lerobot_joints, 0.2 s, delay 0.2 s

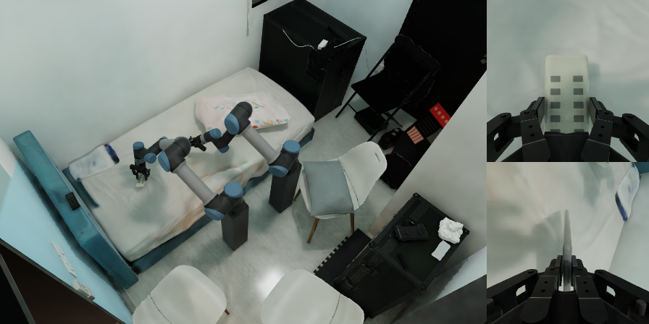R joints 198 -35 105 -207 -74 255, 624 166 559, 58 48 -66, 51 42 75, 9. L joints -170 -27 70 -121 -71 -123, 671 582 456, -24 29 -93, 76 65 0, 53. Camera -857 917 2775, 42 -36 -83, -65 -76 1
{"right_j1.pos": 198.2, "right_j2.pos": -34.9, "right_j3.pos": 105.2, "right_j4.pos": -206.8, "right_j5.pos": -73.8, "right_j6.pos": 255.2, "right_grip.pos": 11, "left_j1.pos": -170.4, "left_j2.pos": -27.3, "left_j3.pos": 69.7, "left_j4.pos": -120.8, "left_j5.pos": -70.8, "left_j6.pos": -122.7, "left_grip.pos": 62}

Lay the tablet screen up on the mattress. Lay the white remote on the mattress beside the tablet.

{"right_j1.pos": 198.3, "right_j2.pos": -32.6, "right_j3.pos": 104.6, "right_j4.pos": -208.2, "right_j5.pos": -73.7, "right_j6.pos": 255.4, "right_grip.pos": 43, "left_j1.pos": -170.4, "left_j2.pos": -26.0, "left_j3.pos": 69.5, "left_j4.pos": -121.6, "left_j5.pos": -70.8, "left_j6.pos": -122.8, "left_grip.pos": 15}
